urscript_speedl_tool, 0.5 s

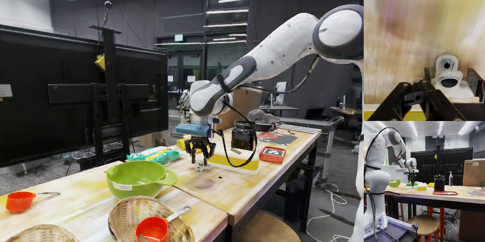R 78 330 791, 1 100 -3, -85 2 52, 53. Camera 361, 0 18 98, 100 -1 0

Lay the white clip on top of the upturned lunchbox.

speedl(in_tool([0.001, 0.000, 0.015, 0.00, 0.00, 0.00]), a=5)
rq_move(102)
